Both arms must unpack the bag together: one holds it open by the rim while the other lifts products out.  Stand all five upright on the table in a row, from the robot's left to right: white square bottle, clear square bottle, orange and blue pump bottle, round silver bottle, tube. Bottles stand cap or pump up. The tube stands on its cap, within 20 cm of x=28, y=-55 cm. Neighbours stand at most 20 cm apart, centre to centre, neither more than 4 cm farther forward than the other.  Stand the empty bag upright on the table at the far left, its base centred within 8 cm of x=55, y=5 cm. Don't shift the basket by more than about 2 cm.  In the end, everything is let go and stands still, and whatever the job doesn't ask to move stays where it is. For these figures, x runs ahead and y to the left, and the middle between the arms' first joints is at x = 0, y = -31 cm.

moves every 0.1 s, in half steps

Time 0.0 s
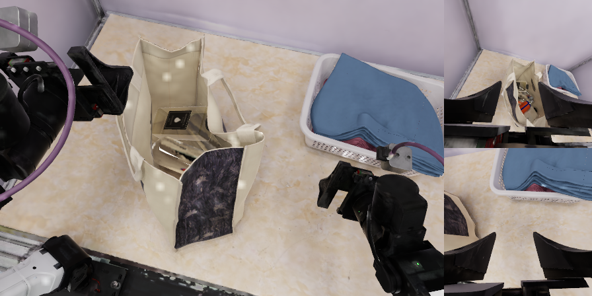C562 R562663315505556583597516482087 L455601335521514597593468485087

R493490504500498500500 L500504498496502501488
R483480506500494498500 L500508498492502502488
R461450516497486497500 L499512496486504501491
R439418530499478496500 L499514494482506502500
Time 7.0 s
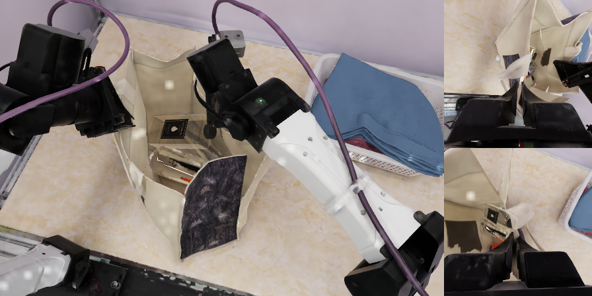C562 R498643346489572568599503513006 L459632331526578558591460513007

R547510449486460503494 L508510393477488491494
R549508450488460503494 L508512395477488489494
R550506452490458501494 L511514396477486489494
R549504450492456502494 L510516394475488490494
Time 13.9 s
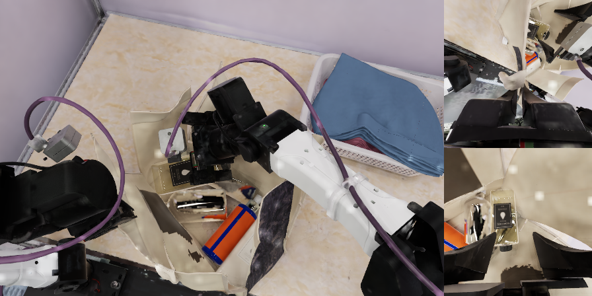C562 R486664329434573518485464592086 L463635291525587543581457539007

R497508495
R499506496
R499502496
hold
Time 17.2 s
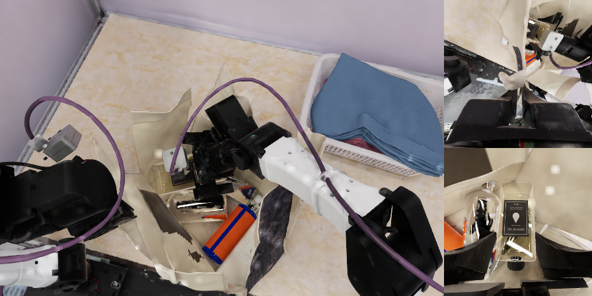C562 R486680325436576508477471593086 L463635291525587543582457539007

hold
hold
R502498500500500500460
R502498500500500500460
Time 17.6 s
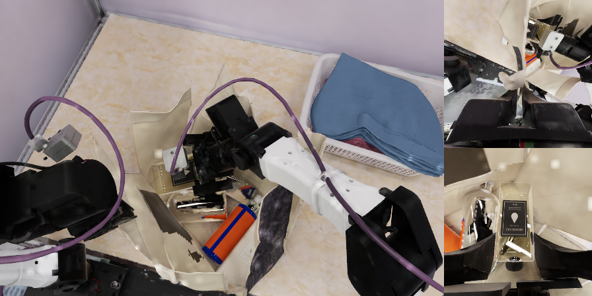C562 R486680326435576509477469592074 L463635291525587543582457539007

R501500496498500499460
R502500493498502499460
R502500493498502499460
R503500495498500499460
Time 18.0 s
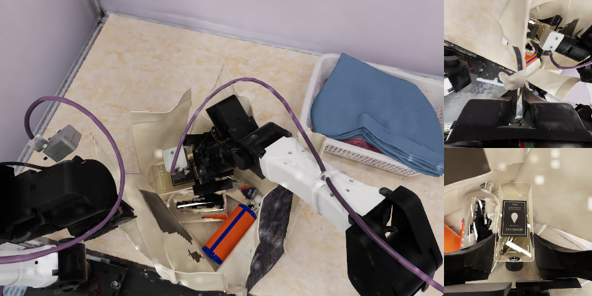C562 R486680326435576509477469592073 L463635291525587543582457539007

R503500495
R503500495
R502492491
R503482489500500500490
R508456482502500501490
R512430472505500503490
R516390457513504501490
R519348444518506499490
R523304420529518493490
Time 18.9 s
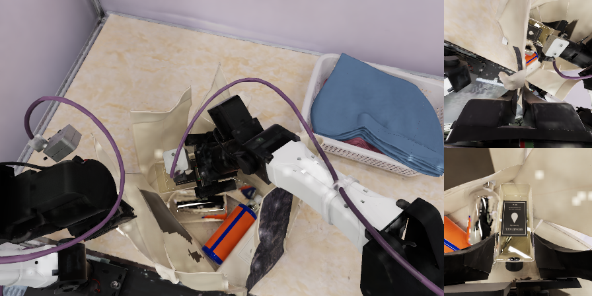C562 R489672323438577515479465591073 L463635291525587543581457539007

R521280402535524491490
R521270402537538499490
R530264422538552511490
R544260468524572539490
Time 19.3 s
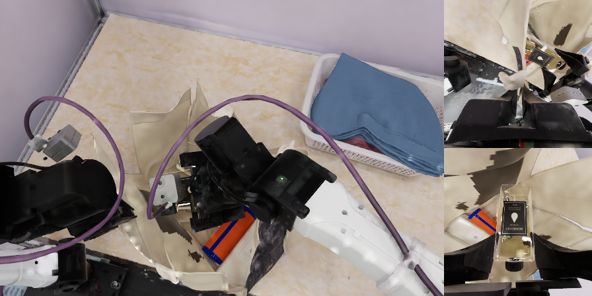C562 R493649304449581527484460590073 L463635291525587543581457539007

R556246509516590562490
R571246536506602581490
R580250546500606589490
R589294541489606587490
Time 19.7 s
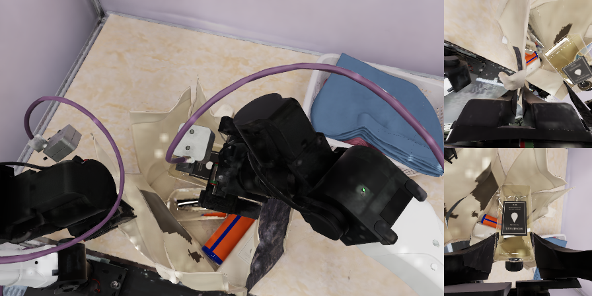C562 R502625305448572545533468589073 L463635291525587543581457539007

R595336534477602582490
R598384527468600576490
R599412524462598571490
R592424520464596571490
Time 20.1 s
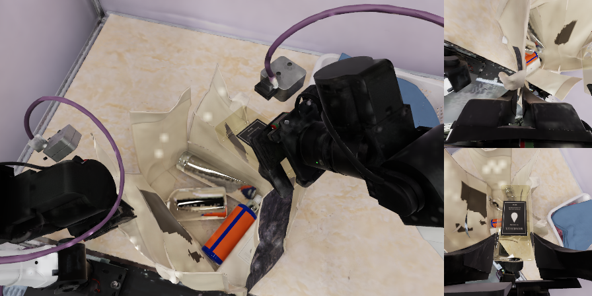C562 R520619310458574552578501562073 L463635291525587543581457539007

R587424519470596569490
R583422518476596570490
R583422518480596569490
R573430519480596569490
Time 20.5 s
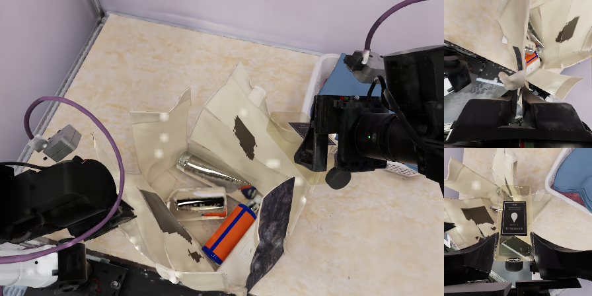C562 R538620312468580551594531511073 L463635291525587543581457539007

R563442519480594567490
R538466519475590566490
R519490518469586566490
R508512515462584563490
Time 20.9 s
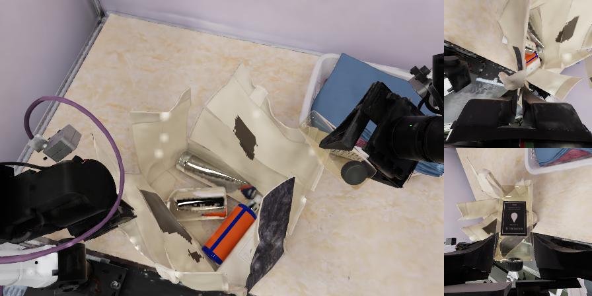C562 R548623314470584546577549460073 L463635291525587543581457539007

R502518516460586562490
R501520518459586560490
R501522520459588558490
R503526522456590553490
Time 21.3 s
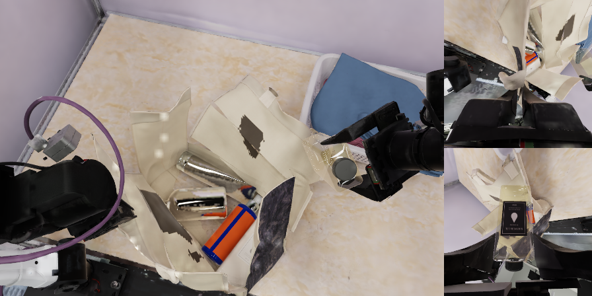C562 R549632315464586537539550423073 L463635291525587543581457539007

R507542513446592549490
R511566501431592546490
R512594491417590546490
R512626481410576537490
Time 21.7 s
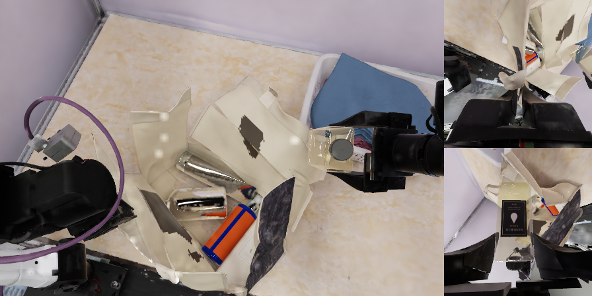C562 R550633320454579542495544411074 L463635291525587543581457539007

R513658468406562528490
R516674457408544513490
R521690445409534500490
R529698435408526488490
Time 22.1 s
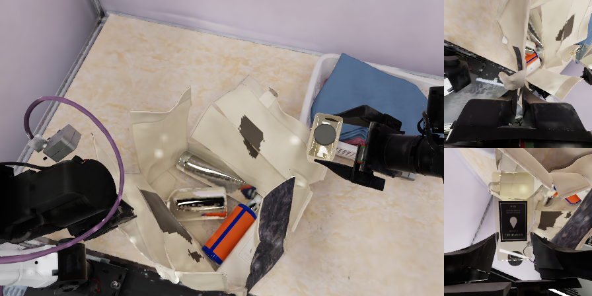C562 R547635325443570544477538410074 L463635291525587543581457539007

R535708427404522481490
R542708421405520475490
R546706414404520471490
R536646413420516477490
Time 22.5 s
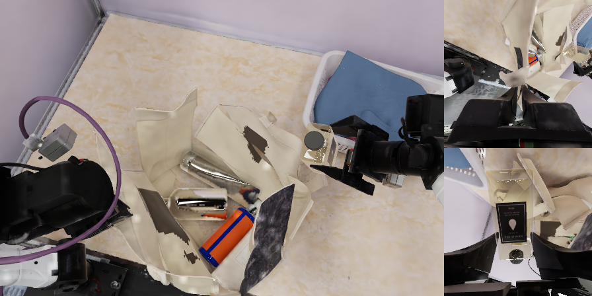C562 R551654328449578536473526407074 L460636292522586546582458539007

R517598397426512486490 L511496493497500495494
R506572402436508491490 L518496491494500491494
R503564406439508495490 L522496490494500491494
R501564407439506495490 L521496493494500491494
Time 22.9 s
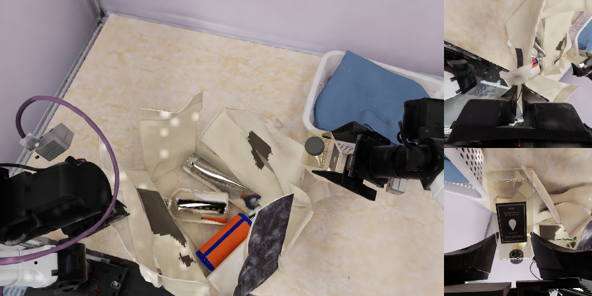C562 R552656327452581534472523407074 L460636292521586546583459538007

R501562407439506497490 L520496491494500491494
R501562407439506497490 L516496492494500493494
R501562407439506497490 L516496492494502493494
R501562407441506494490 L515496494494500493494
R501562407441506494490 L515496494494500493494
R501562407441506496490 L517496494494502493494
R501548407439506497490 L516496492494502493494
R501532407441506496490 L516496492494502493494
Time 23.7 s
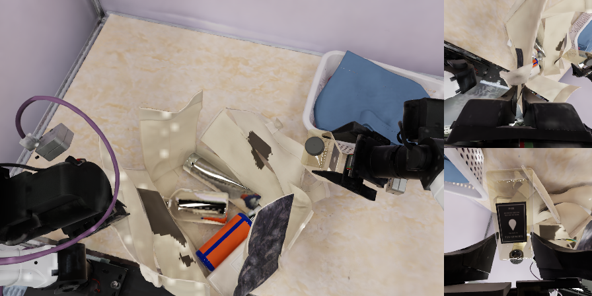C562 R552656326452581534472522407074 L460636292521586546583459539007

R499504407441506496490 L516496492494502493494
R500476409441506496490 L515498494494502493494
R499450416448506497490 L513498495496502493494
R498430426456506499490 L513498495497500495494
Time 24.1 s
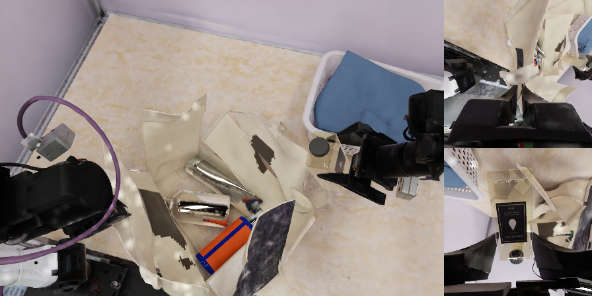C562 R554652322455586525471512405074 L460636292522586546582459539008

R508412432467510500490 L511498495497500495494
R520398439480514501490 L511498495497500495494
R532382448492518502490 L510498498497500495494
R539370459507522502490 L511498495497500495494
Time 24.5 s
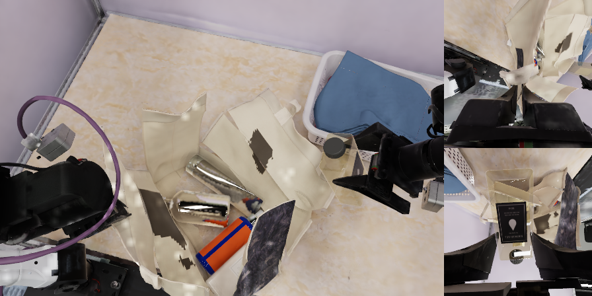C562 R558641314457589516465500406074 L460635292522586546582459539008

R538366472521522501490 L511498495
R535366477529520499490 L511498495
R524388480531514498490 L509498496
R515406484528510497490 L509498496
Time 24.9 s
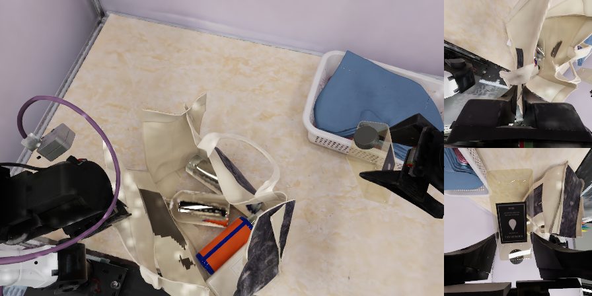C562 R564627311461588526456506411074 L460635292522586546582458539008

R502434491522504498490 L509498496
R497446497520502499490 L509498496
R497452503520502499490 L509498496
R497452505520502499490 L509498496
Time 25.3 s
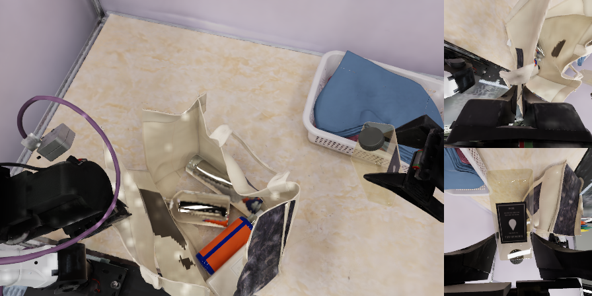C562 R565626309461588526455506411074 L460635292522586546582458539008

R498452507520502499490 L509500496
R498452507520502499490 L509500496
R497456505520500499490 L509498496
R497468503516500500490 L509498496
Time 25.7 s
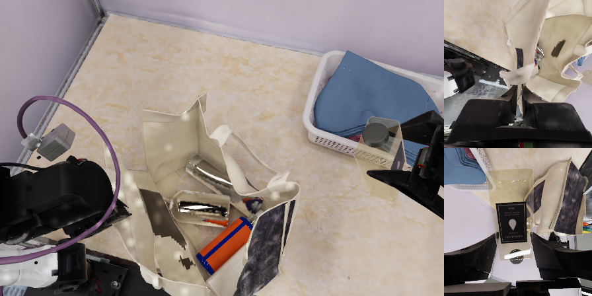C562 R565621309462587531454512412074 L460635292522586546582458539008

R497482505511500501490 L509500496
R498494509505500503490 L509500496
R501500512 L509500496
R501500512 L509500496
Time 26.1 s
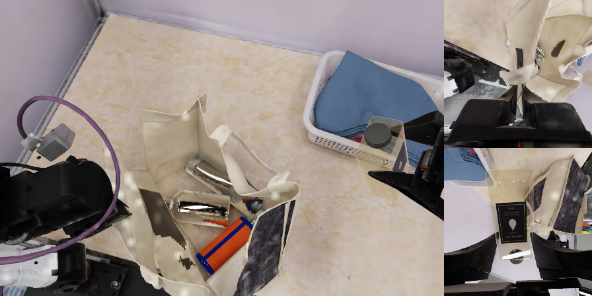C562 R564619309462586534454514412074 L460635292522586546582458539008

R501502512 L509500496
R501502510 L509500496
R502504508 L509500494
R501504506 L509500494
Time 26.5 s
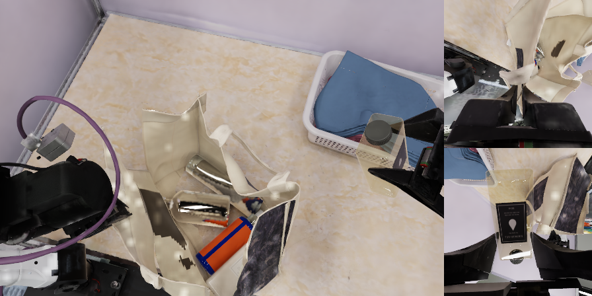C562 R564619310462586535454515412074 L460635292522586546582458539008

R500504502 L509500494
L507500496
L507500496
L507500496
R498512499499498504490 L509500494
R494526500499496511490 L509500494
R482566501497490528490 L509500496
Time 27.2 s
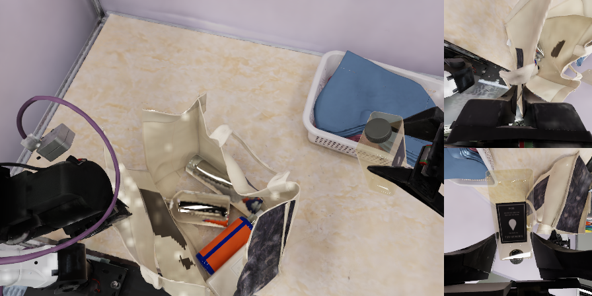C562 R564623311458584534453511412074 L461635292522586546582458540008

R471606501494484543490 L507500496
R461630500498480558490 L507500496
R455630503506478566490 L509500494
R450620506517478568490 L509500494
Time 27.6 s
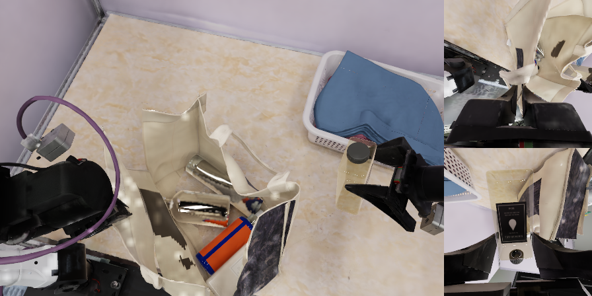C562 R560648311435572525457492410074 L461635292522586546582458540008

R447612511521478567490 L509500494
R450600513519480551490 L507500496
R455586509518482537490 L507500496
R462568503516484523490 L507500496
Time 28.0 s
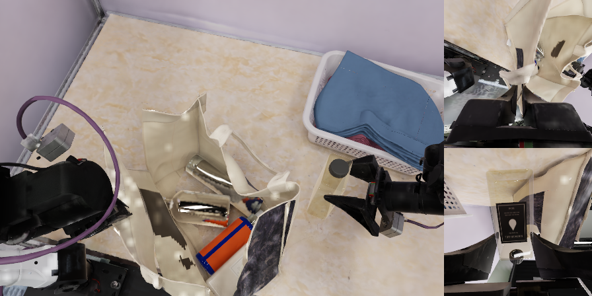C562 R556665314424560524463490407074 L461635292522586546582458540008

R462558497513486519490 L509500494
R466548488507488519490 L509500494
R471542483501492518490 L509500494
R474526480498494517490 L507500496
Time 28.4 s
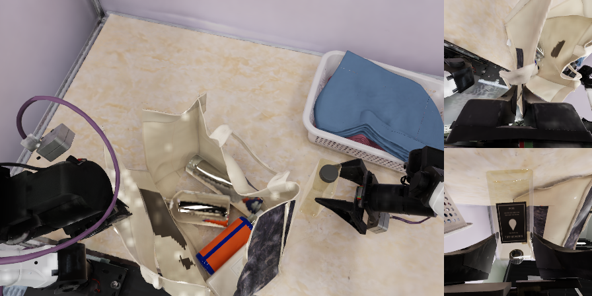C562 R555674316422558524467495406074 L461635292522586546581458540008

R476514477498494517490 L507500496
R475502473496494517490 L507500496
R474502471494494516490 L509500494
R476502469491494515490 L509500494
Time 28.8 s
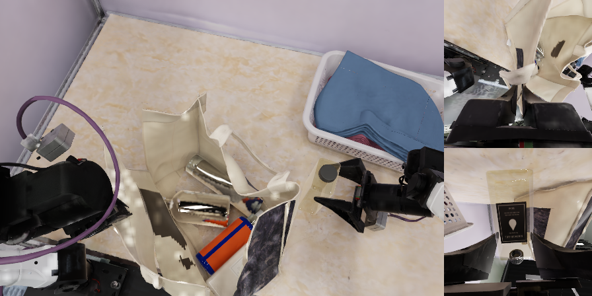C562 R555674317422557526467498406074 L461635292522586546581458540008

R475502467489494515490 L509500494
R475502467489494515490 L507500496
R475504467489494515490 L507500496
R478502469489494515490 L507500496
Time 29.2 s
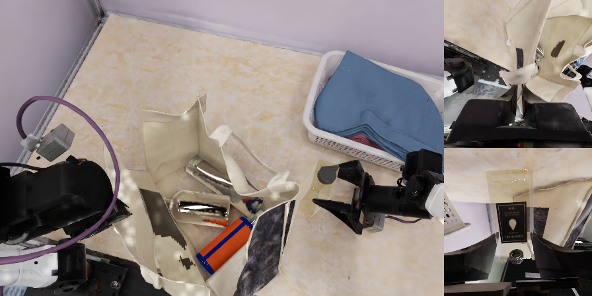C562 R553674315420555525468496405074 L461635292522586546581458540008

R484502477490496511490 L509500494
R492500485493498506490 L509500494
R496500491495500503490 L509500494
R499500494 L507500496
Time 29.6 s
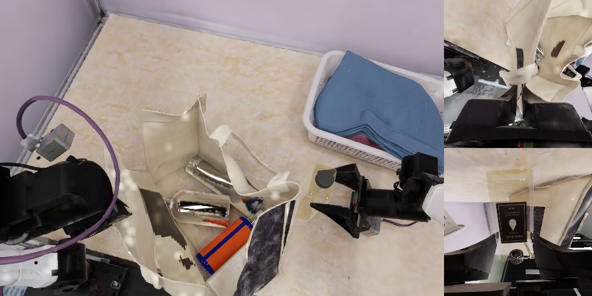C562 R552675313418552523470494405074 L461635292522586546581458540008

R499500496 L507500496
L507500496
L509500494
L509500494
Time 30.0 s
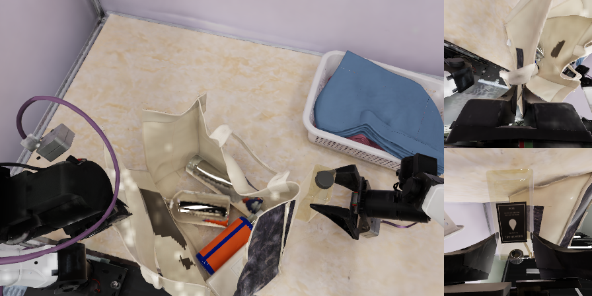C562 R551674313418552522470493405074 L461635292522586546581458540008

L509500494
R500506500 L507500496
R500512500 L507500496
R500516500 L507500496
R502522501 L509500494
R503526503 L507500494
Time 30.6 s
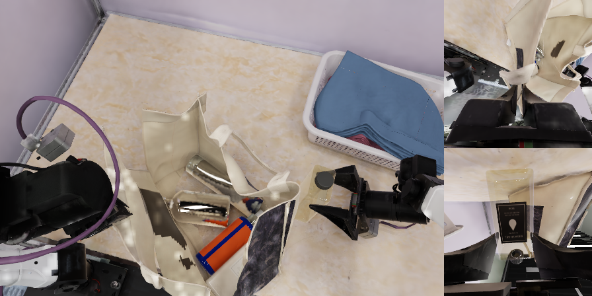C562 R551674313417550522470493405074 L461635292522586546581458540008

R503532503 L507500494
R505536503497500495490 L507500496
R505540503496500493490 L509500494
R506540500495500489490 L509500494
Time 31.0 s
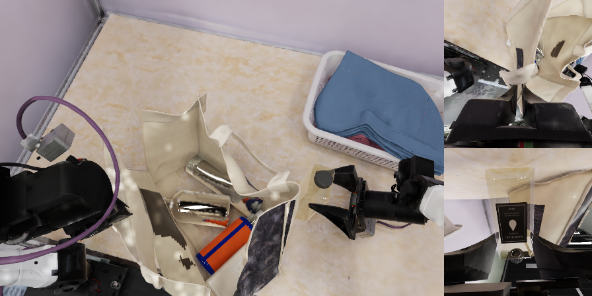C562 R550674313415547523470492405074 L461635292522586546581458540008

R508542498495500487490 L507500494
R508542498494500485490 L507500496
R508542498494500485490 L507500496
R508542498494500485490 L507500494
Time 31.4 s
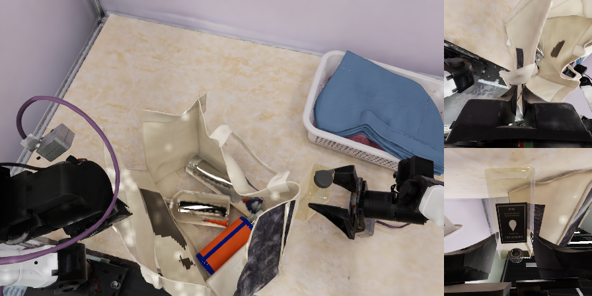C562 R550674313414546523470493405074 L461635292522586546581458540008

R508542498494500485490 L507500494
R508540498494500483490 L507500494
R500500500500500500490 L507500494
L509500494
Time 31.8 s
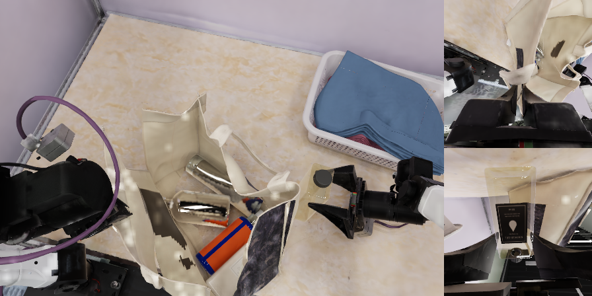C562 R550674314414544524470493405074 L461635292522586546581458540008

L507500494
L507500494
R500502500500500500514 L507500496
R500502500500500500514 L507500494
R500502500500500500513 L507500494
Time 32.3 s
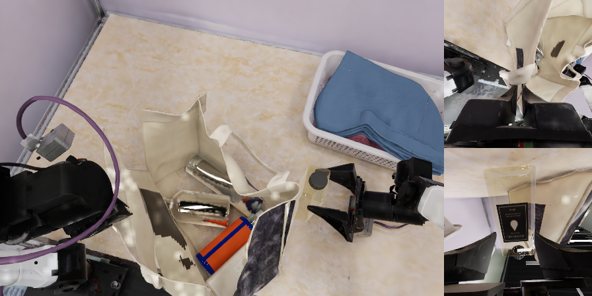C562 R550675313413544523470492405086 L461635292522586546581458540008

L507500494
L507500494
L509500494
L507500494
R510492499501504498500 L507500494
R518488498501508498500 L507500496
R545470491501520498500 L507500494
R566454483501530498500 L507500494
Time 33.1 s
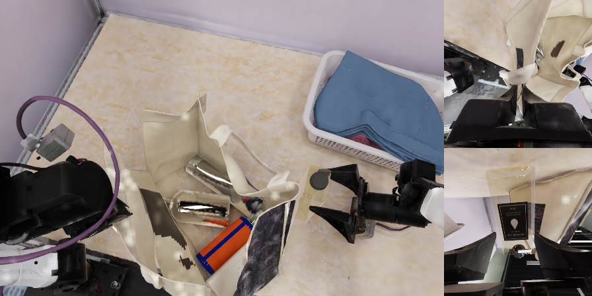C562 R553674313414544527466492406086 L461635292522586546581458540008

R587426476507536488500 L507500494
R590410471513534476500 L507500494
R562406474525512452500 L507500494
R534410481532488430500 L509500494
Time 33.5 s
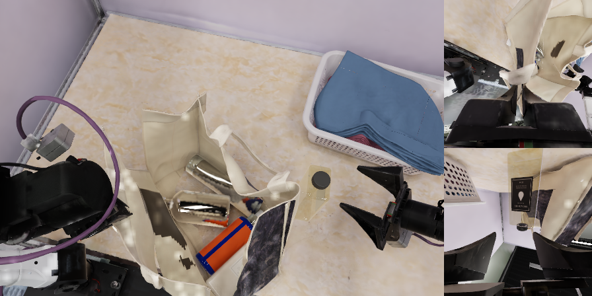C562 R566659310426549546451507413086 L461635292522586546581458540008

R512418489538468412500 L507500494
R505428488538460406500 L507500494
R504436484537458402500 L507500496
R510436483537456400500 L507500494
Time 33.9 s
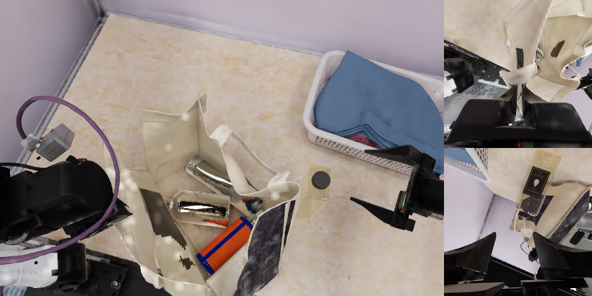C562 R565644311440566546477541412086 L461635292522586546581458540008

R515434484540456399500 L507500494
R519430485542456397500 L507500494
R511438487543452400500 L507500494
R502440491543446402500 L507500494
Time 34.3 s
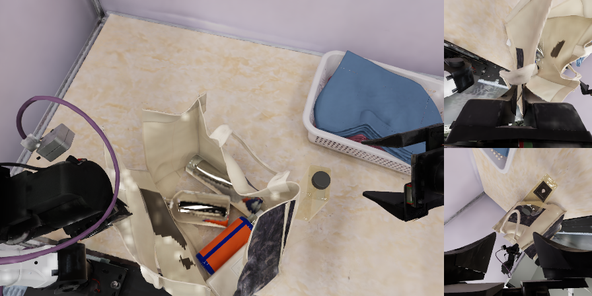C562 R562630311461577550526561426086 L461635292522586546581458540008

R487452497544440406500 L507500494
R478458502545436410500 L507500494
R471462507548434414500 L507500494
R471458516553434416500 L507500494
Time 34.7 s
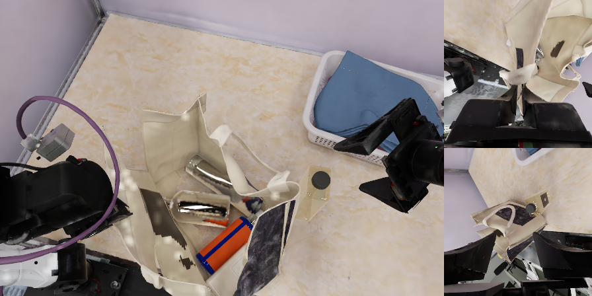C562 R552625310467579552566558452086 L461635292522586546581458540008

R469452522560434419500 L507500494
R467448533566436419500 L507500494
R463440542573438422500 L507500494
R459434550578442425500 L507500494
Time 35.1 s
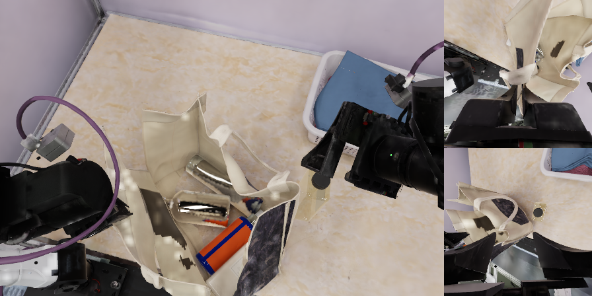C562 R539621308469576557592539498086 L461635292522586546581458540008

R439438553580446432500 L507500494
R420448551577448437500 L507500494
R399484542557462455500 L507500494
R387520533535478468500 L507500494
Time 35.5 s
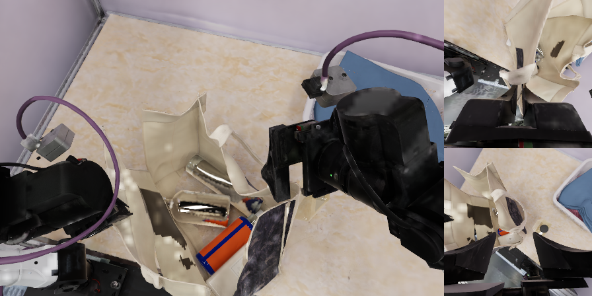C562 R520619307464568564592513538086 L461635292522586546581458540008

R398554536517496477500 L507500494
R409570540510504481500 L507500494
R443566552509514485500 L507500494
R468558560510518489500 L507500494
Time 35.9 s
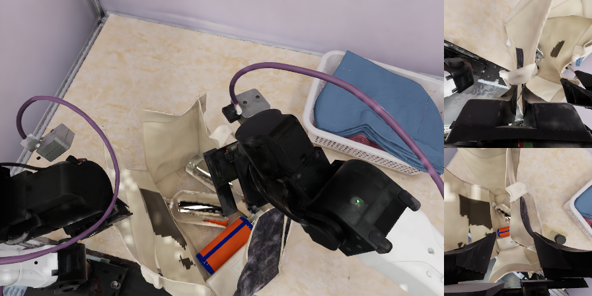C562 R505634307469575558589502545086 L461635292522586546581458540008

R487546563511520493500 L507500494
R491540564511520493500 L507500494
R497532561511518495500 L507500494
R498526558511518495500 L507500494
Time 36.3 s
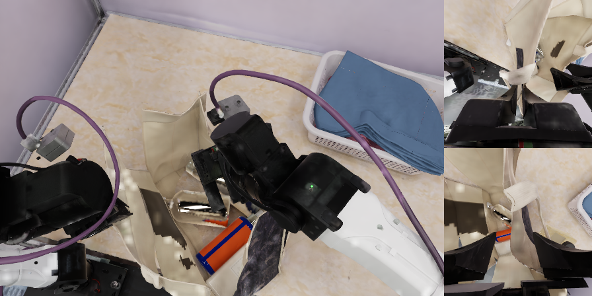C562 R502644311474579556590499544086 L461635292522586546581458540008

R504514550512516497500 L507500494
R507504546514516499500 L507500494
R510496541514516499500 L507500494
R511490536515514500500 L507500494
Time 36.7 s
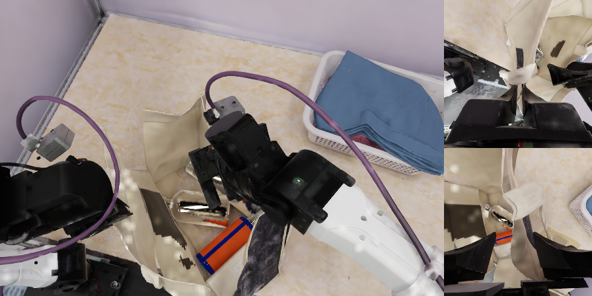C562 R501647313475580555590499543086 L461635292522586546581458540008

R511488536515514500500 L507500494
R511486536515514500500 L507500494
R511486536515514500500 L507500494
R511486534515514500500 L507500494
R512488530514512499500 L507500494
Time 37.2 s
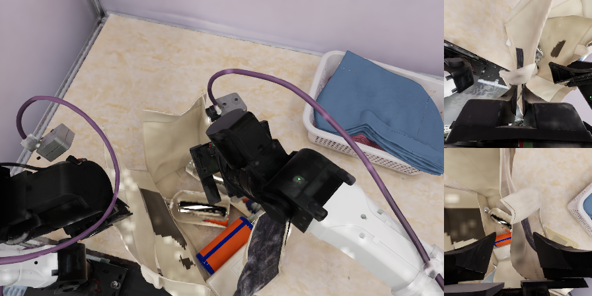C562 R502646315476578558592498540086 L461635292522586546581458540008

R508490523510510499500 L507500494
R505494513506506499500 L507500494
R503498505 L507500494
L507500494
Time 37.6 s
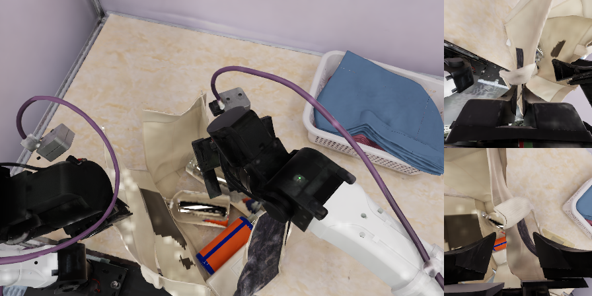C562 R503646317479576562593496537086 L461635292522586546581458540008

L507500494
L507500494
L507500494
R500500498500498500460 L507500494
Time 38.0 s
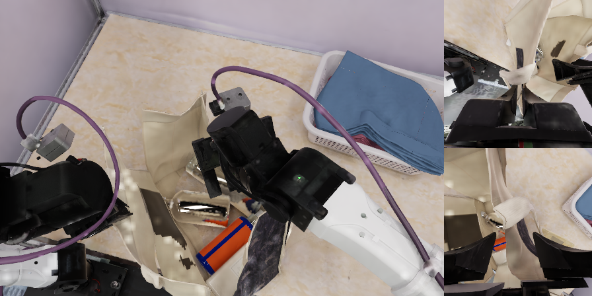C562 R503646317479576562593496536081 L461635292522586546581458540008

R500500498500498500460 L507500494
R500500498500498500460 L507500494
R500500498500498500460 L507500494
R500500498500498500460 L507500494
